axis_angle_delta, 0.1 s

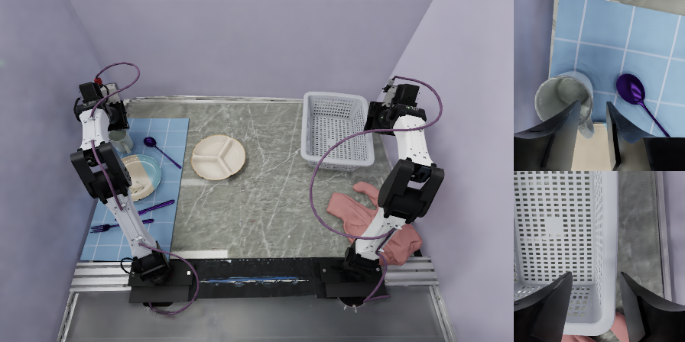R 456 -425 185, 64 -5 -76, -14 -99 -5, 52. L 525 503 124, 63 7 -78, 15 -99 3, 28. Camera -175 24 970, 50 -3 -86, -2 -100 2

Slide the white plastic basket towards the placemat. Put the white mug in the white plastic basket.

right position: 2.9 -0.6 -0.1; rotation: 0.98 0.13 0.11 3.5; gripper: 5.2
left position: 0.3 0.3 1.0; rotation: 0.80 -0.54 -0.26 1.9; gripper: 2.8
